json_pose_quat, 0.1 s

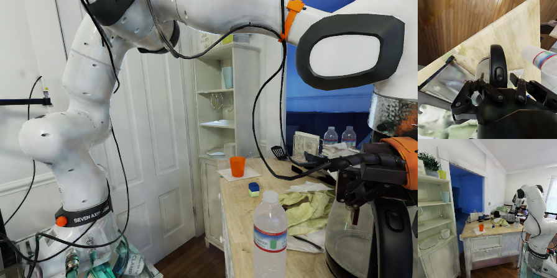R 607 268 168, -6 21 -97, -96 -27 0, 74. Camera 615 -129 385, -69 70 -21, 72 69 -5
{"arm": {"position": [0.607, 0.268, 0.168], "rotation": [0.066, -0.793, 0.599, 0.091], "gripper": 0.074}}

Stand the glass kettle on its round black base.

{"arm": {"position": [0.611, 0.263, 0.194], "rotation": [0.067, -0.792, 0.600, 0.091], "gripper": 0.087}}
